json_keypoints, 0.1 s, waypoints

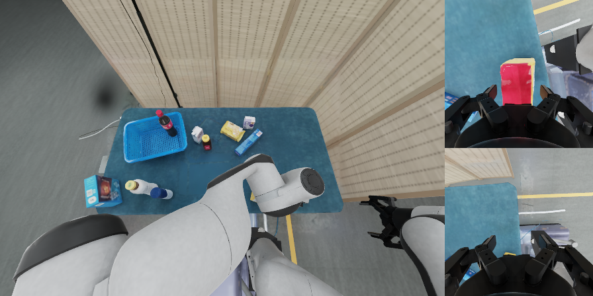R 203 -534 305, 0 0 -100, -100 1 0, 85. L 295 -241 161, 0 2 -100, -96 26 0, 85. Camera 236 -18 841, 37 0 -93, 4 -100 1
{"right": {"points": [203.2, -533.8, 425.4, 255.8, -534.4, 305.5, 150.9, -533.3, 305.4]}, "left": {"points": [295.3, -243.6, 280.8, 244.9, -227.3, 161.0, 346.1, -254.9, 160.6]}}

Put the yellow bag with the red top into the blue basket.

{"right": {"points": [202.6, -533.8, 425.1, 255.2, -534.5, 305.2, 150.2, -533.1, 305.1]}, "left": {"points": [295.9, -245.0, 248.8, 244.9, -231.6, 128.9, 346.4, -258.6, 128.7]}}
